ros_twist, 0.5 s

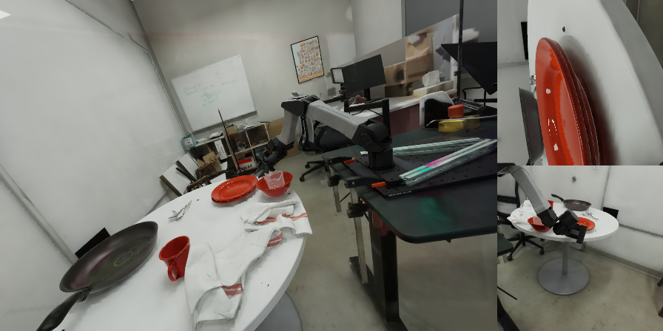R 448 -299 43, 91 21 -35, -35 -7 -94, 27. Camera 280 567 391, 22 -93 -30, -94 -12 -30

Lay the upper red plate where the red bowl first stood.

twist: {linear: {x: 0.017, y: 0.026, z: 0.000}, angular: {x: 0.00, y: 0.00, z: 0.05}}
gripper: {position: 0.027}
